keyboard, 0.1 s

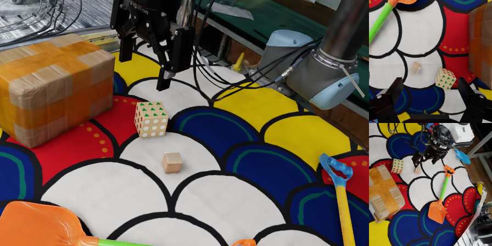R -12 253 424, 0 100 0, -71 0 70, 88. Camera 455, 13 61 78, 98 -21 0

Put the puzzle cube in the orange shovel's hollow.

> d6 f23 w20 e5
